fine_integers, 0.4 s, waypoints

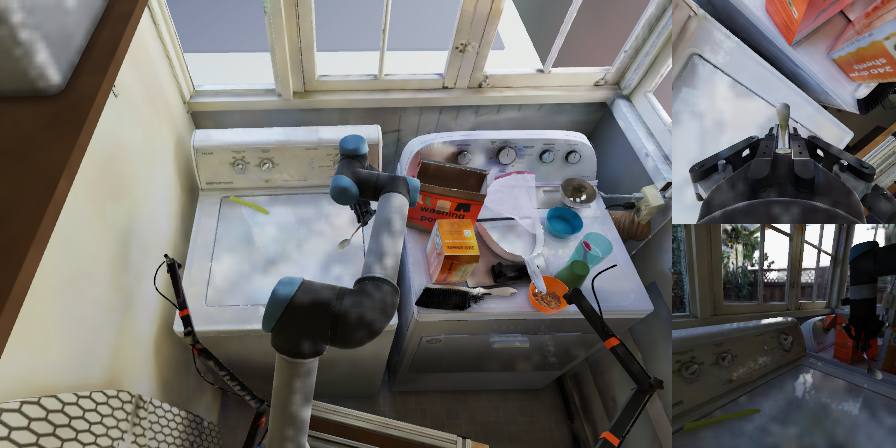R 732 -70 151, -13 -12 -98, -78 -61 18, 13. Camera -60 4 1242, 58 1 -81, 0 -100 -1
73246,-7020,15086,26748,-13018,-1016,1325

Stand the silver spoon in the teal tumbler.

71567,-20363,27427,22179,-14525,4337,0
